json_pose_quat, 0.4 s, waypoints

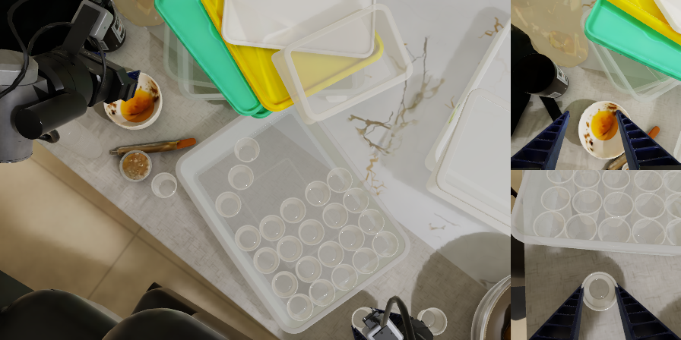R 208 -212 38, 19 59 -79, 95 -31 0, 42. L 362 348 125, 59 3 -81, 7 -100 0, 64. Camera 200 -5 965, 14 8 -99, 51 -86 0
{"right": {"position": [0.208, -0.212, 0.038], "rotation": [0.191, -0.763, -0.557, -0.266], "gripper": 0.042}, "left": {"position": [0.362, 0.348, 0.125], "rotation": [0.008, -0.950, -0.032, -0.309], "gripper": 0.064}}

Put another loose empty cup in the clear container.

{"right": {"position": [0.208, -0.212, 0.045], "gripper": 0.037}, "left": {"position": [0.362, 0.347, 0.125], "rotation": [0.007, -0.950, -0.032, -0.309], "gripper": 0.062}}
